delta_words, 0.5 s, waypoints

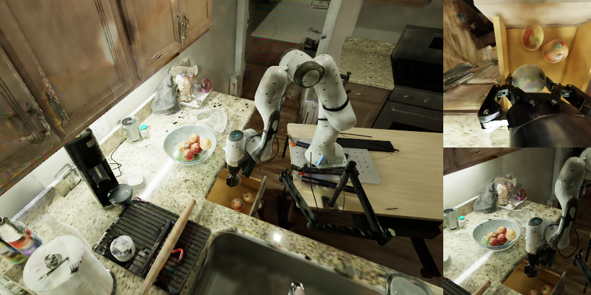R 67 1088 837, 1 100 3, -42 3 -91, 82. Camera 1027, 0 70 71, 100 0 0

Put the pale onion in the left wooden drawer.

R left 21 down 45 near 10 tipnear 2 ccw 1 tipleft 1 close 40
